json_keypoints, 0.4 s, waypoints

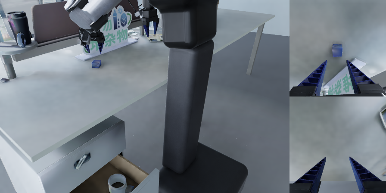R 366 -270 371, 0 -1 -100, 5 -100 1, 71. L 437 123 349, 10 -14 -99, 84 54 1, 60. Camera -506 823 754, 55 -66 -51, -76 -65 0
{"right": {"points": [365.7, -268.9, 491.4, 363.8, -224.0, 371.1, 368.4, -315.1, 371.6]}, "left": {"points": [424.8, 139.4, 466.8, 470.4, 144.6, 348.9, 402.9, 101.0, 348.3]}}

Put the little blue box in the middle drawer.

{"right": {"points": [365.5, -268.7, 491.4, 363.6, -223.8, 371.1, 368.2, -315.2, 371.7]}, "left": {"points": [432.0, 131.8, 466.6, 478.2, 135.6, 348.7, 409.1, 93.0, 348.3]}}
